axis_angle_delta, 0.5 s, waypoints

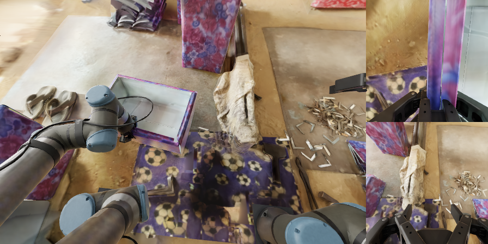R 376 -403 464, 45 -2 -89, 2 -100 3, 87. L 322 293 140, 0 0 -100, 99 -16 0, 15. Camera 77 7 802, 45 8 -89, 9 -99 -4

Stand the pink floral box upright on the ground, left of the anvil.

left position: 1.6 1.1 4.8; rotation: 0.08 -0.56 0.82 0.8; gripper: 0.0
